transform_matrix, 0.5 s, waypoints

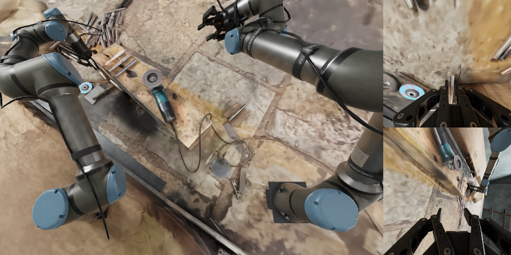R 703 -57 342, 12 76 -64, 10 64 77, 60. L 781 617 30, -23 -21 -95, 67 -75 0, 18. Camera 76 -5 873, 33 0 -94, 0 -100 0
right matrix: -0.987 0.102 0.121 0.703 0.158 0.636 0.756 -0.057 0.000 0.765 -0.644 0.342; gripper: 0.060
left matrix: 0.708 0.666 -0.233 0.781 0.633 -0.746 -0.207 0.617 -0.312 -0.001 -0.950 0.030; gripper: 0.018

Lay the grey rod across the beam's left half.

right matrix: -0.987 0.102 0.122 0.703 0.159 0.636 0.755 -0.057 0.000 0.765 -0.644 0.342
left matrix: 0.889 0.353 -0.293 0.782 0.335 -0.936 -0.111 0.618 -0.313 0.000 -0.950 0.186; gripper: 0.000
